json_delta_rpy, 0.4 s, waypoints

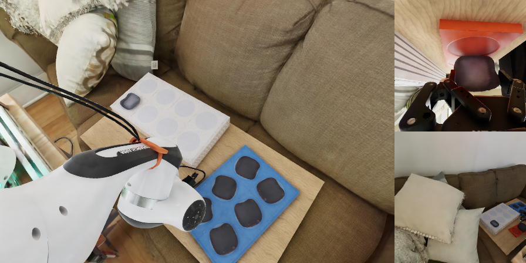R 265 -153 243, -5 83 -55, -100 -5 2, 74. Camera 278 -518 880, 30 42 -86, 70 -71 -11

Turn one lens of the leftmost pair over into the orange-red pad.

{"arm": {"position": {"x": 8.2, "y": -18.1, "z": -30.3}, "rotation": {"roll": -5.7, "pitch": -1.5, "yaw": -1.7}, "grip": 0.39}}
